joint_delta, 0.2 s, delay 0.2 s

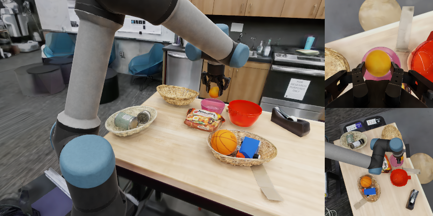R joints -200 -70 97 -128 -87 -12, 655 -79 109, 20 -2 -98, -12 -99 -1, 52. Camera -182 -321 467, 74 48 -48, 55 -84 2

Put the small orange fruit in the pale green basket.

R541468523537484671499
